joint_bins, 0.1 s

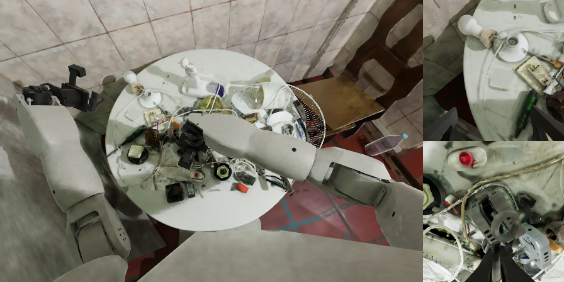R joints -35 -17 75 88 52 3 80, 418 115 160, 1 7 -100, 34 94 7, 8. L joints 10 11 30 -85 -46 33 74, 590 484 248, 56 -24 -79, -40 -92 0, 72. Torso joints -135. Base. Head 0 69. Camera 160 58 914, 35 -1 -94, -1 -100 0

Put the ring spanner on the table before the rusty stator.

127 139 131 116 132 131 119 8 128 128 128 128 128 128 128 205 128 128 128 128 128 128
